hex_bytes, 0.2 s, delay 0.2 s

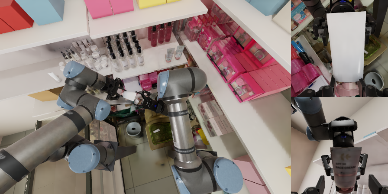R -104 613 276, -79 -60 14, 35 -25 90, 72. L -173 605 305, 46 88 8, -38 28 -88, 37. Camera 650, -5 91 41, 100 6 0

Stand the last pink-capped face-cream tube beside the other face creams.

7FD7FE874800800800375800800800800800800FED
